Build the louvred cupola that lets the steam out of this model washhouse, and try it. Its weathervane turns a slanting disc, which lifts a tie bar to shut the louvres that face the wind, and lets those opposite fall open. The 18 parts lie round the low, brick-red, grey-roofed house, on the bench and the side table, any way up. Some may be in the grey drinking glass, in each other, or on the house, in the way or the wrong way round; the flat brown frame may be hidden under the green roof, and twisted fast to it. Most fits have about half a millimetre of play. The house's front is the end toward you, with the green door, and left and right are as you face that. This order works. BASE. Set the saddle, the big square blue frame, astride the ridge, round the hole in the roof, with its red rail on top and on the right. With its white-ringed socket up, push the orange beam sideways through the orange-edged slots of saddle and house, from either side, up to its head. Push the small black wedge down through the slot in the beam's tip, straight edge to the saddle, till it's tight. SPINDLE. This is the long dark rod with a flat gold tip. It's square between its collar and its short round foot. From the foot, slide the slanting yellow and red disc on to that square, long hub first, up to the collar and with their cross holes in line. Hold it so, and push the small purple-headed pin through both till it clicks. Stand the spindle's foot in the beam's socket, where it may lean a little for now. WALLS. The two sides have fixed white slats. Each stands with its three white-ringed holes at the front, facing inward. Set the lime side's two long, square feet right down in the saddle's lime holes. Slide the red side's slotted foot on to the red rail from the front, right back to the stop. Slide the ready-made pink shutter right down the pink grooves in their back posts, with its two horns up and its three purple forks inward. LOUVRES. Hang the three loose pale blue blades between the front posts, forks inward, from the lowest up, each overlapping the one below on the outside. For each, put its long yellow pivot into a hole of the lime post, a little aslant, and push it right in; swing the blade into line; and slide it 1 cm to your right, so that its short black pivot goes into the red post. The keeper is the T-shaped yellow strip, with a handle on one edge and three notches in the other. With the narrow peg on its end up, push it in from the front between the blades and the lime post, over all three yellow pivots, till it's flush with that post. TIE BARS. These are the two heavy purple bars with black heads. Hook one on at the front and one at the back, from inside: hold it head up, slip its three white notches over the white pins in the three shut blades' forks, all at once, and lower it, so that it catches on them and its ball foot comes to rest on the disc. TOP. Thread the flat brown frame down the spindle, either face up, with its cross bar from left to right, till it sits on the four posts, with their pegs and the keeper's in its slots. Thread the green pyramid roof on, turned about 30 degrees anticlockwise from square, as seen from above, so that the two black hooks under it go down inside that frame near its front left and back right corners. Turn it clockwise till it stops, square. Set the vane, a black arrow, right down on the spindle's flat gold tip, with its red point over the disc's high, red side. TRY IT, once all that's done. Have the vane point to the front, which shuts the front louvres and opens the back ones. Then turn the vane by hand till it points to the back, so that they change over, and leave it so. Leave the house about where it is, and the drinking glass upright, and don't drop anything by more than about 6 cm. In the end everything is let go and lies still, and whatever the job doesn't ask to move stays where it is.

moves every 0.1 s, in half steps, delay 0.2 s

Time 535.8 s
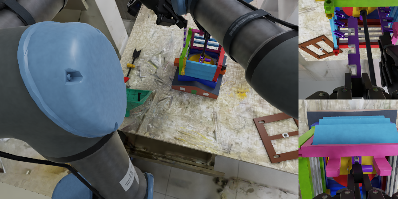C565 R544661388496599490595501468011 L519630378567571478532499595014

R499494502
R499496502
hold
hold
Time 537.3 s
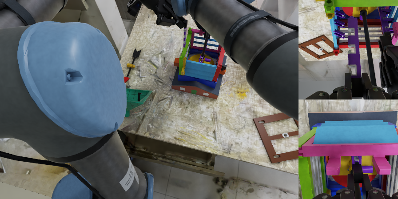C565 R544661388496599491595501468011 L519630378567571478532499595014

R500510500
R499510502
R500510503
R500510503
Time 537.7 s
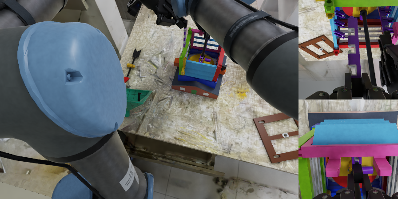C565 R544662388496599491595501468011 L519630378567571478532499595014

R500508503
R500506503
R500508503
R502508504
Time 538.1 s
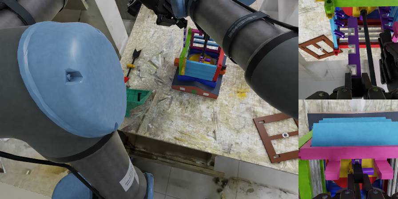C565 R544663389496599491595501468011 L519630378567571478532499595014

R503506502
hold
hold
hold
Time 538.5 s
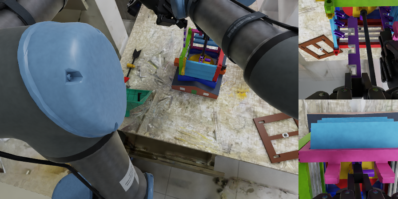C565 R544664389496599491595501468011 L519630378567571478532499595014

hold
hold
hold
hold
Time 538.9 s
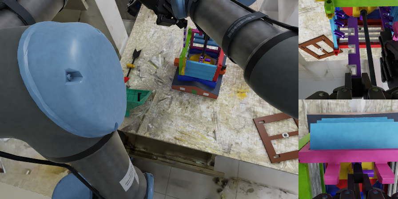C565 R544664389496599491595501468011 L519630378567571478532499595014

hold
R500500500500500497514
R498500499500500497509
R498500499498500499509
hold
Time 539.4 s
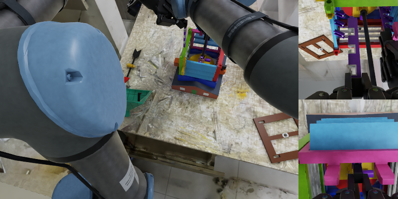C565 R545664389497600491595500468019 L519630378567571478532499595014

hold
hold
hold
hold
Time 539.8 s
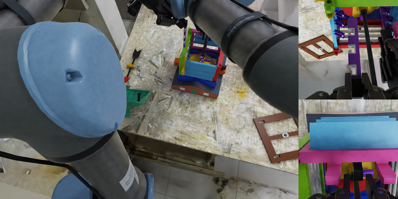C565 R544664389497599490595500468020 L519630378567571478532499595014

hold
R500488503
R500478503
R502468504
R503464502
R502464504
R502466501502500501500
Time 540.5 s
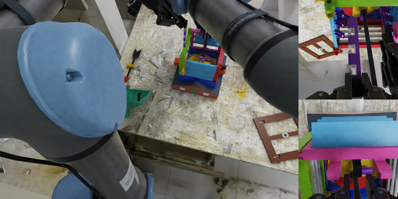C565 R544660389497599490595500468020 L519630378567571478532499595014

R503466502
R504464501503498502500
R502462501
R501468498
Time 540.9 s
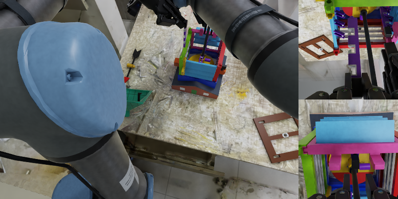C565 R545654390496599490595500468020 L519630378567571478532499595014

R503470500
R504468498502498501500
R504464498502496501500
R504464498
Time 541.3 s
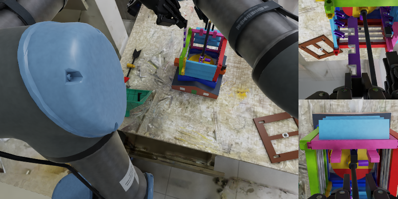C565 R545649390496599491595501469020 L519630378567571478532499595014

R504464498500496503500
R504462498
R505462497502496504500
R503472500
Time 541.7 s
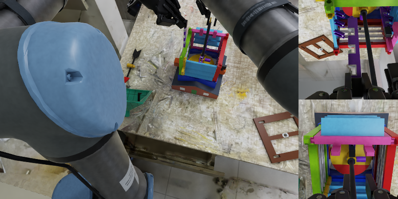C565 R546643389495599491596502471020 L519630378567571478532499595014

R505474497503496502500 L510502497
R507474495503494502500 L518502494
R512468492503492502500 L525504492
R512468492502492504500 L525504492500498500490
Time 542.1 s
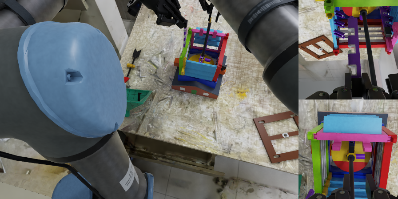C565 R547638389494600492596504474020 L520630377567571478532499595014

R512468492502494504500 L526502493
R511466493503492505500 L526502493
R509470495503494502500 L523500493
R512476492505490504509 L525502492
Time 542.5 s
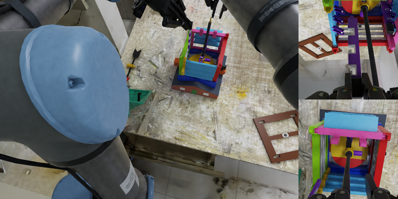C565 R549633387492599493597507478020 L524631376567571478531499595014

R514482488505490507509 L529506490
R520484485507486508508 L532508489
R518486487505486507500 L532508489499498502490
R518486487506486505500 L532510489
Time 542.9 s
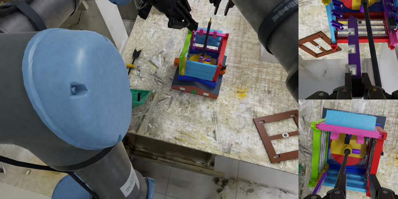C565 R552629385489599495598511485029 L529632375567571479531499595014

R514488488505490504500 L525508492
R515496484506490505505 L515512494
R518504484508486506505 L510514497
R522510479509482507505 L508518496
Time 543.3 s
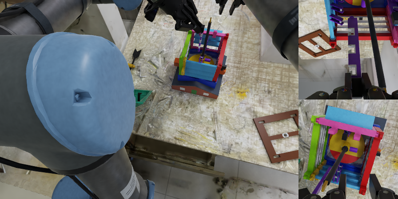C565 R554627383486599498599513493028 L533633373567571479530500595014

R523510480509482507500 L508518496
R515506484506488505500 L505512497
R513508487505490504500 L504512498
R513514487505488504500 L504512498
